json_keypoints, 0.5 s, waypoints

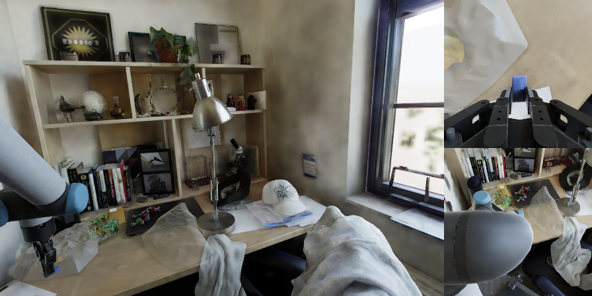R 360 313 64, 0 0 -100, -34 -94 0, 19. Camera -58 -381 518, 95 26 -19, 26 -96 -6
{"arm": {"points": [360.0, 313.5, 184.5, 366.4, 331.3, 64.4, 353.4, 295.0, 64.5]}}

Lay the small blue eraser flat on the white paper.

{"arm": {"points": [323.5, 350.6, 174.1, 329.6, 357.7, 54.1, 316.3, 342.8, 54.2]}}
